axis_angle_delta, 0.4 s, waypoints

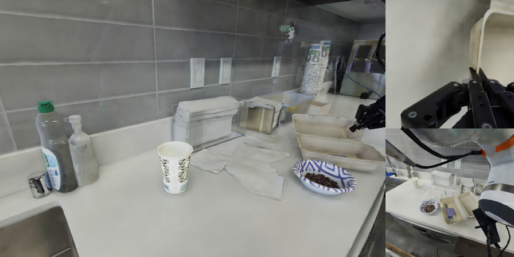R 402 -477 69, 54 18 -82, 58 63 52, 5. Camera 230 488 345, 72 -59 -36, -63 -78 2

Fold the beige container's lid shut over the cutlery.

position: -0.3 1.1 2.3; rotation: -0.83 -0.56 -0.03 13.4; gripper: 0.0
